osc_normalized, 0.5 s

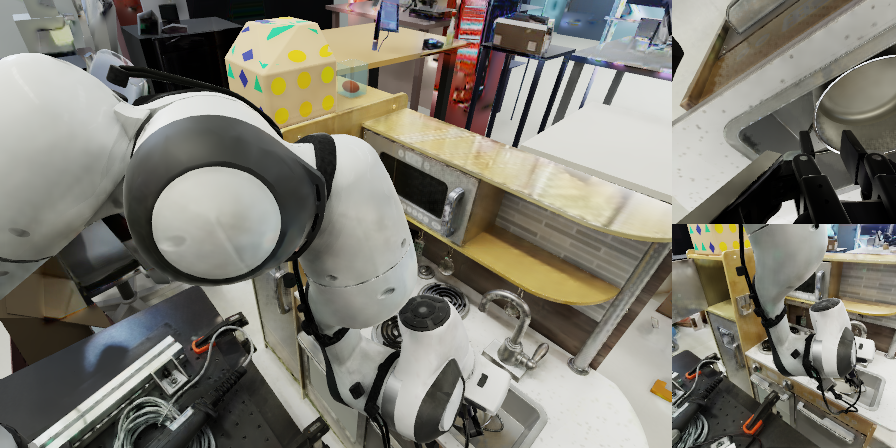R 628 -217 53, 33 -19 -92, 52 85 1, 28. Camera 228 -339 761, 47 64 -61, 80 -59 0

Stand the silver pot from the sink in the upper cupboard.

[0.082, -0.047, -0.276, 0.006, 0.007, -0.032, 0.37]
